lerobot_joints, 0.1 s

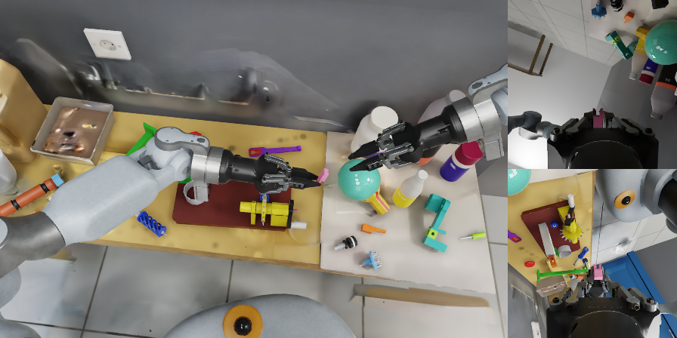R joints 21 4 -62 92 -116 25 78, 395 -274 321, 7 85 -52, -88 30 36, 33. L joints -8 -65 68 -77 95 -2 -55, 395 -202 271, -35 -93 -9, 89 -30 -35, 16. Camera 84 -4 991, 45 -10 -89, -23 -97 0
{"right_j1.pos": 21.4, "right_j2.pos": 4.1, "right_j3.pos": -61.9, "right_j4.pos": 92.0, "right_j5.pos": -116.4, "right_j6.pos": 25.4, "right_j7.pos": 78.2, "right_grip.pos": 32, "left_j1.pos": -8.0, "left_j2.pos": -65.3, "left_j3.pos": 68.0, "left_j4.pos": -77.3, "left_j5.pos": 95.1, "left_j6.pos": -2.3, "left_j7.pos": -55.5, "left_grip.pos": 16}

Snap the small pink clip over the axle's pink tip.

{"right_j1.pos": 21.6, "right_j2.pos": 3.7, "right_j3.pos": -61.7, "right_j4.pos": 92.7, "right_j5.pos": -116.4, "right_j6.pos": 25.7, "right_j7.pos": 78.1, "right_grip.pos": 33, "left_j1.pos": -8.0, "left_j2.pos": -65.3, "left_j3.pos": 68.0, "left_j4.pos": -77.3, "left_j5.pos": 95.1, "left_j6.pos": -2.3, "left_j7.pos": -55.5, "left_grip.pos": 0}
